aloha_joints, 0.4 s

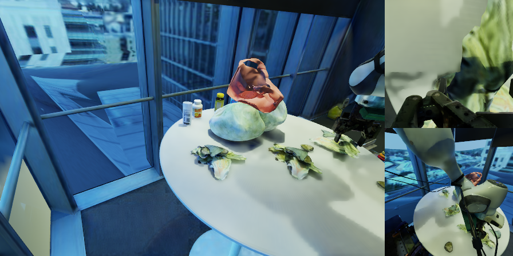R joints -10 34 -22 -116 22 143 -1, 507 -320 57, 2 1 -100, 71 70 2, 80. Camera 312 557 444, 73 -48 -48, -53 -85 5
[-0.180, 0.590, -0.383, -2.017, 0.391, 2.499, -0.017, 0.91]

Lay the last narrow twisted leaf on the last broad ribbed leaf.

[-0.199, 0.704, -0.405, -1.866, 0.421, 2.438, 0.124, 0.91]
